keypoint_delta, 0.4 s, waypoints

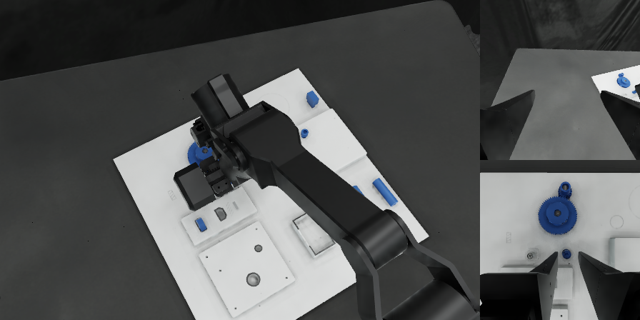R -21 710 328, -18 94 30, 86 0 51, 26. L -327 468 118, -19 63 75, 97 0 25, 86. Camera 759, -1 90 44, 100 1 0

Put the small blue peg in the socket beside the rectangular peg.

R500505500498500499506499503 L500500500496500499505500501
